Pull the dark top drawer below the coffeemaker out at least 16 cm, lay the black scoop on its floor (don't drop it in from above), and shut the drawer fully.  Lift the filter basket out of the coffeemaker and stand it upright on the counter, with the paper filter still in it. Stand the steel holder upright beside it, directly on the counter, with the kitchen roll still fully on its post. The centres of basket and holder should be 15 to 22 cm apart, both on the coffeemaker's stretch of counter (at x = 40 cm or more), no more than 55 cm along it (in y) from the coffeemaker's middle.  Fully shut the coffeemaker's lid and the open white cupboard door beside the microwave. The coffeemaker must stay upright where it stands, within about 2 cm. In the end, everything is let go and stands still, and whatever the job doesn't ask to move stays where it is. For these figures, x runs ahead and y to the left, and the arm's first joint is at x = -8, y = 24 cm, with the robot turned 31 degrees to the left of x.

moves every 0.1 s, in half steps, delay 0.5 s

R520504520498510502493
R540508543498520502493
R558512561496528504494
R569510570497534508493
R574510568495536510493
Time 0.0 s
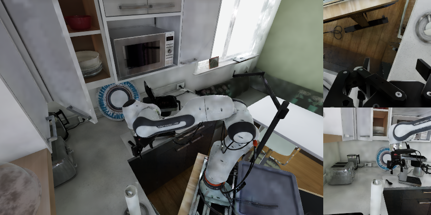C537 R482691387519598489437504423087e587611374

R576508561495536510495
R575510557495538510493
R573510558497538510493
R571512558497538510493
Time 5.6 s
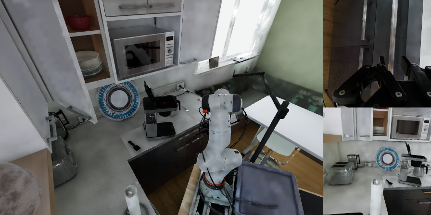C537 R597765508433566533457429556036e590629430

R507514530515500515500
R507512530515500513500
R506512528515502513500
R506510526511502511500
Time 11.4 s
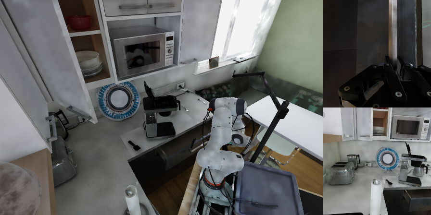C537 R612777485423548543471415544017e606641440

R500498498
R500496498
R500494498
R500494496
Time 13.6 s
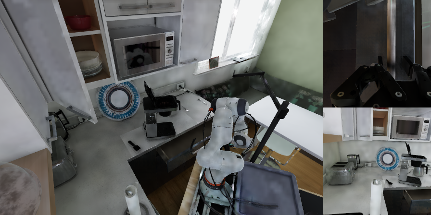C537 R614776482424548543471415544042e607640438

R490414499471498468500
R461412510467498463500
R447410513464498461500
R447410509467500463500
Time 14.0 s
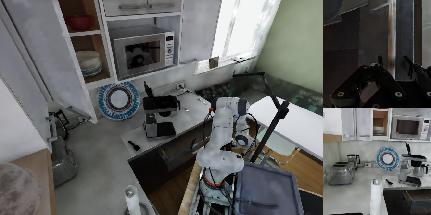C537 R621772477425553541467418546042e605635433

R452408506469502463500
R458410504471504462500
R460410504471504462500
R460410506471504462500
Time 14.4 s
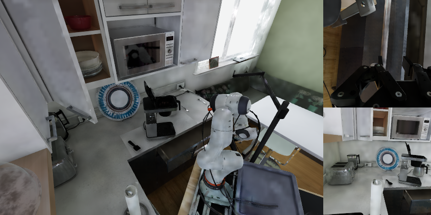C537 R619763478436571529452433556042e599624421

R460412506471504462500
R463416507470504461500
R474444504477504472500
R488468499485504485500
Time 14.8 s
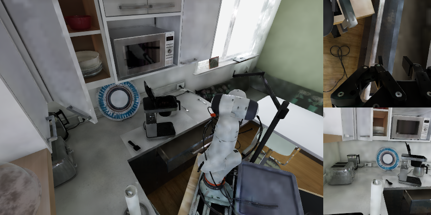C537 R613750479455589511436460566042e596614397

R501488492488504495500
R511496489488504499500
R509498489488504499500
R509498489488502499500
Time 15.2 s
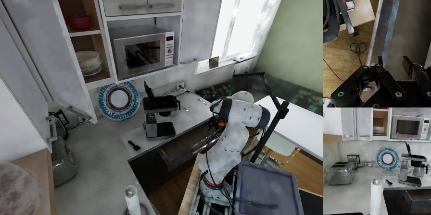C537 R607740481471596502431478569042e597612385

R509498493490502499500
R508498497494502499500
R506500501
R502504502
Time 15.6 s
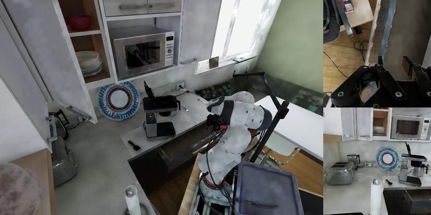C537 R606739481473596500431480570042e597612383

R500504502
R500504502
hold
hold
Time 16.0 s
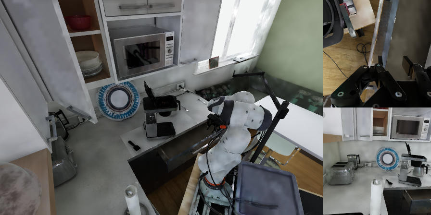C537 R607738480473596498432482571042e597612383

hold
hold
hold
R473498486502490498500
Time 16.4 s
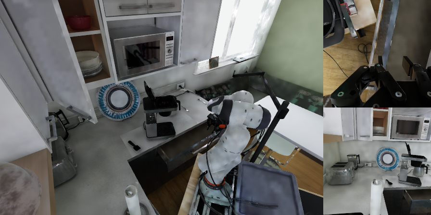C537 R607739480473596497432484571042e597612384

R445498473502480496500
R422496459501474494500
R407494448501470494500
R400492441503470494500
R398490441504470496500
R398492439504470496500
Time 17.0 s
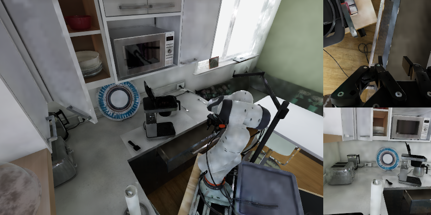C537 R606739480475597495429485569042e596612383

R400492439504470496500
R402492439503470494500
R402494439503470494500
R402494437503468494500
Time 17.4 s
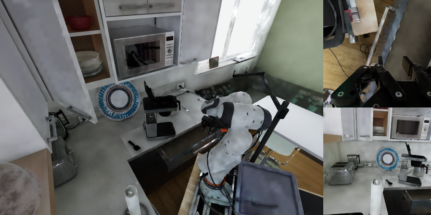C537 R592739473482598490418490556042e596611378

R404494438503468494500
R406494438503468494500
R406494438503468494500
R410496438503470494500
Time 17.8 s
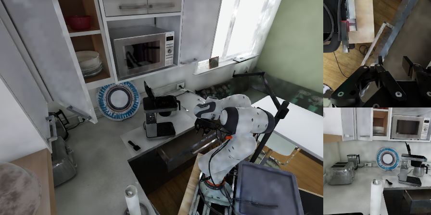C537 R578738467488599488410494543042e596612372

R410496440503470494500
R410498440501468494500
R412498442501468494500
R412498442501468494500
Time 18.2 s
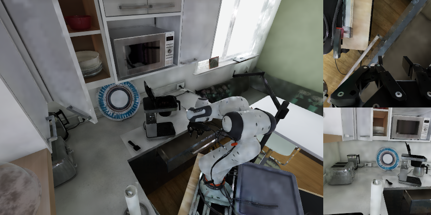C537 R566737461494599487404498529042e596612369

R412498442501468494500
R413496444501470494500
R411496446500472496500
R409496448500474498500
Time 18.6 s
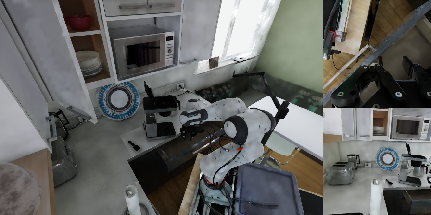C537 R553737454500599487401502514042e596612367

R407498450498476502500
R403500449498480504500
R399502449497482506500
R399502449499482506500
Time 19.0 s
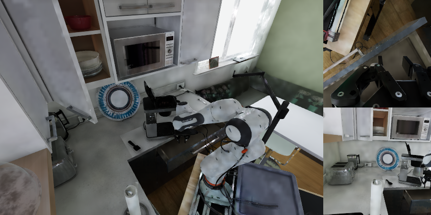C537 R539737446507599490400507496042e595612368

R395504451499482506500
R393504451499482508500
R393506453499482508500
R391508454499482510500
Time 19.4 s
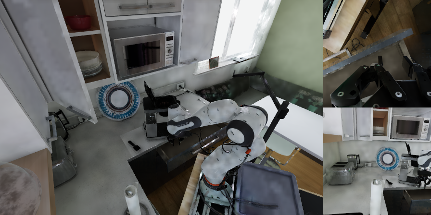C537 R529736440509599492401508486042e594612369

R391508454499482510500
R391508454499482510500
R390508456499482510500
R388508458499482508500
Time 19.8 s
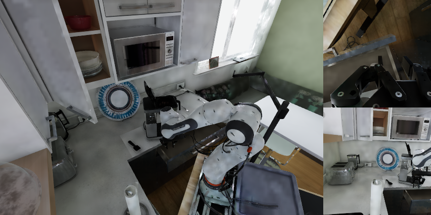C537 R514735432509599494404507475042e590611372

R388510460497482508500
R385510468497480508500
R381512477499478510500
R382512483499476510500
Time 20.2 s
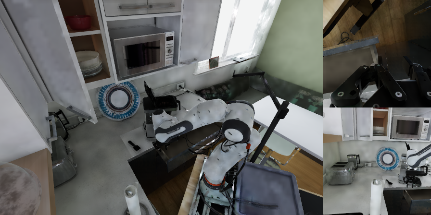C537 R503735427508600496406506466042e586611374

R384514500501476508500
R385516516501474506500
R388516528501476506500
R393520544501478506500
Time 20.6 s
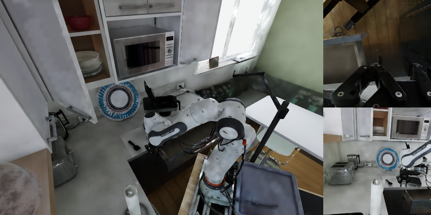C537 R489735422506600497410504457042e579611379

R401520555501478506500
R407520565501478506500
R415520578501480506500
R422520587500480504500
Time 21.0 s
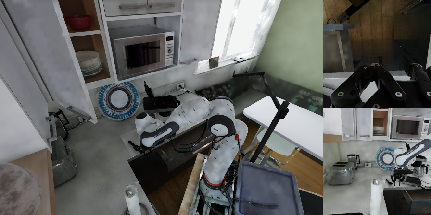C537 R473736423504600498415502448042e568613386

R428518591500482504500
R448516565500484502500
R453514556500486502500
R458512550500486500500
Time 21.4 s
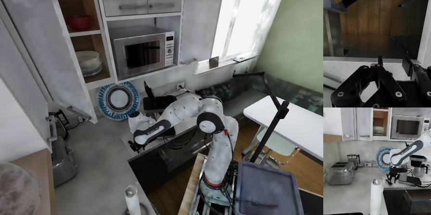C537 R462737430503600499418501442042e560617392

R462508548500486500500
R466508545500486500500
R470508541500488500500
R475508534500488500500
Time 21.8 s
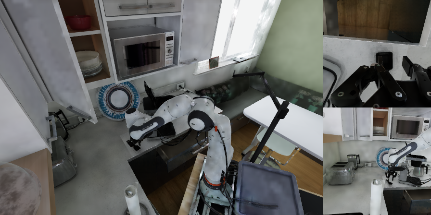C537 R454739441501600499421500438042e553621398

R478508528500490500500
R482506524500490500500
R484506522502490498500
R484506522502490498500
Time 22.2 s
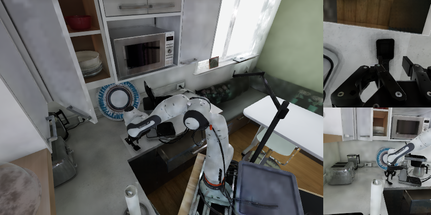C537 R450740448500600499424499436042e549624402

R484506522502490500500
R486506517500490500500
R489506513500492500500
R493504509500492498500
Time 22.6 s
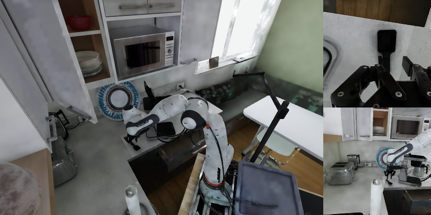C537 R448740450500600499424499435042e547625404

R494504505500492498500
R496502504500492500500
R496504504500492500500
R496504502
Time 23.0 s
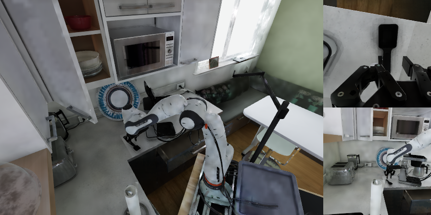C537 R446740452499600500425499434042e546627405

R496502500
R496502498
R498500496
R498500496
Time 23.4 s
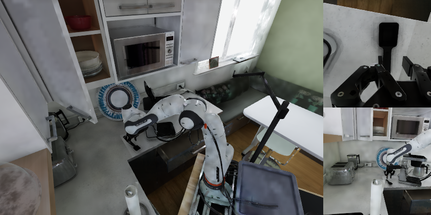C537 R446740453500600500427500432042e546627406

hold
hold
hold
hold
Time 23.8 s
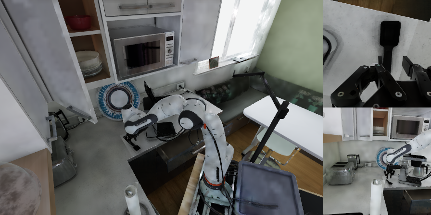C537 R446741453500600500428500431042e545627406

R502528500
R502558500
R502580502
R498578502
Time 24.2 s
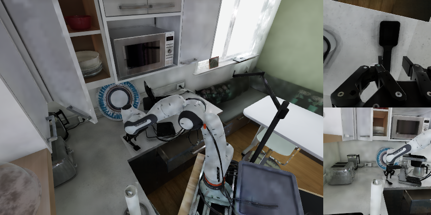C537 R446741453500600500428500431042e545628406

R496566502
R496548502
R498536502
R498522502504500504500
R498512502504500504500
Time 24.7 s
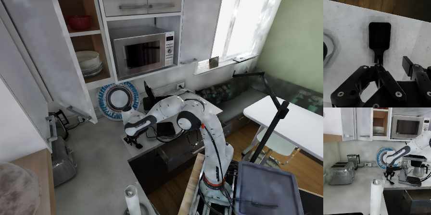C537 R446749453502600498428500431042e543630408

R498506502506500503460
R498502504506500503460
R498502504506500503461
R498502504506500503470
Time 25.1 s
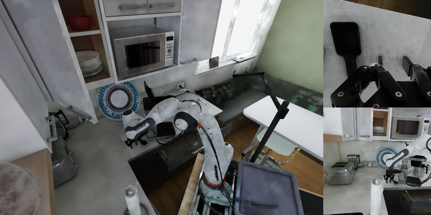C537 R446756453502600497427500431042e540633409

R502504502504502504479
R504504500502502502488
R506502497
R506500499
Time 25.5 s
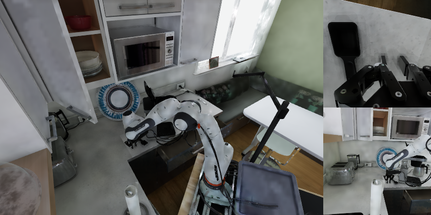C537 R446756453502600498428500431021e540633409

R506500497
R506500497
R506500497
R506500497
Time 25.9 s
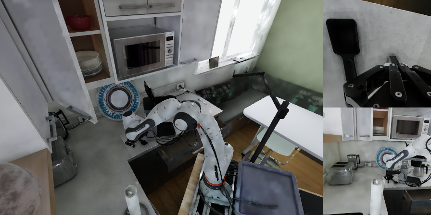C537 R445756454500600500428500431000e540633409

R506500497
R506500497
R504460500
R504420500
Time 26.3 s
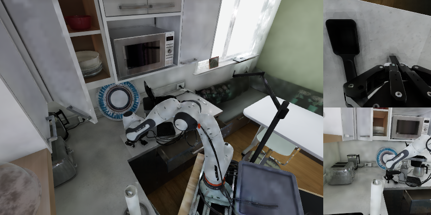C537 R445756454500600500427500431000e540633409

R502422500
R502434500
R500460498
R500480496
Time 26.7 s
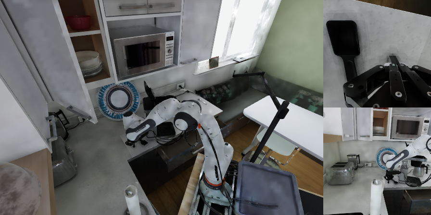C537 R446756453500600500427500431000e541632408

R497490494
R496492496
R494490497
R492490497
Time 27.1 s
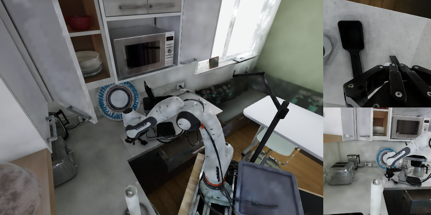C537 R446747454500600502427501431000e543629407

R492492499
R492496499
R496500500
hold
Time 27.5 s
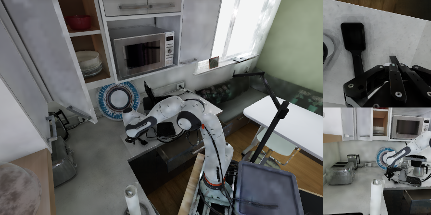C537 R447747454501600501427501431000e544629407

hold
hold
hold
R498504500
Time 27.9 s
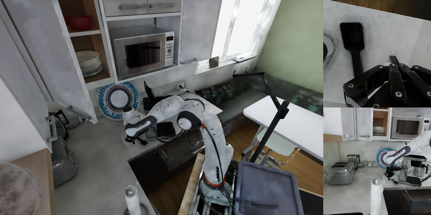C537 R446746453500600500427500432000e544629407

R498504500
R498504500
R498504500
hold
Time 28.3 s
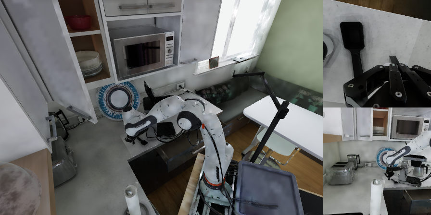C537 R446746454500600500427500431000e544629407

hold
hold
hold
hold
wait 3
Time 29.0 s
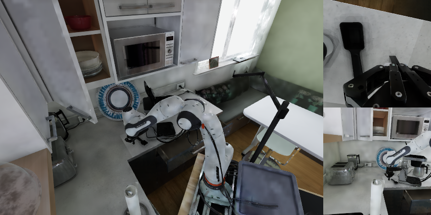C537 R446746453500600500427500431000e543629407

hold
R514500523507498489515
R530498547514498477515
R545498572519496464528
R550498588524498460519
R543510580523500464523
R536520569521500470518
R526536548518502478509
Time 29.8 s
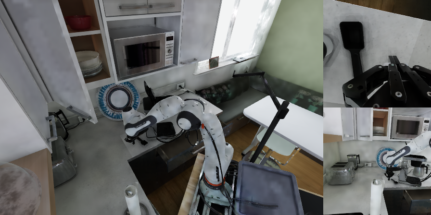C537 R447746455503600500428502431011e543630407

R521544534515502487500
R516544525511502491500
R514540521512502495500
R506524520512502497500
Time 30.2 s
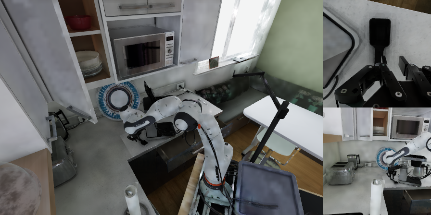C537 R455747465520598507432519429038e540633409

R500512518512502499500
R499506516512502501462
R499506516512502501462
R499506516512502501465
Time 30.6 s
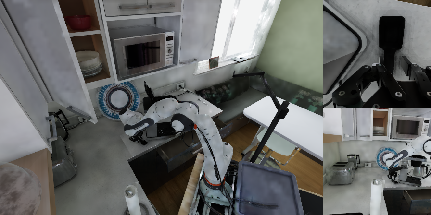C537 R458754467526596508433524429038e537636411

R499506516512502501474
R501506512510500499480
R501506506506500499480
R502506502502500500480
